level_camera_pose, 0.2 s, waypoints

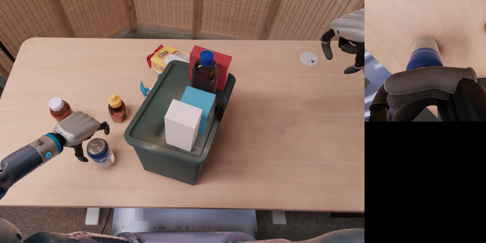R 333 450 392, -8 98 -19, -47 13 87, 39, tips -27 92 114, -45 128 133, -46 75 91, -54 66 71, -70 67 55. L -254 737 328, 23 96 -13, 49 0 87, 87, tips -2 73 135, 9 150 139, 18 75 88, 38 80 89, 57 85 83. Camera 860, 0 87 48, 100 0 0
R583613348492598481453513587039t500500500i500500500m500500500r500500500l500500500 L436684332523596487549500587087t500500500i500500500m500500500r500500500l500500500

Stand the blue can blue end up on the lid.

R583613348492598481453513587044t500500499i500499500 L437686332523596487549500587092t500501500i500499500
